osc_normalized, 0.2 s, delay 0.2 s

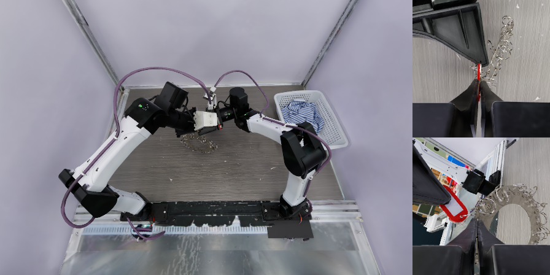R 274 52 228, -32 95 -4, 56 16 -81, 2. L 254 73 275, 26 -58 -77, -96 -4 -29, 3. Camera -112 15 856, 49 2 -87, 0 -100 -3

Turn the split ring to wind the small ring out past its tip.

[-0.001, 0.003, -0.002, -0.004, 0.000, 0.010, 1.00, -0.001, 0.014, 0.001, 0.007, 0.006, 0.004, 1.00]
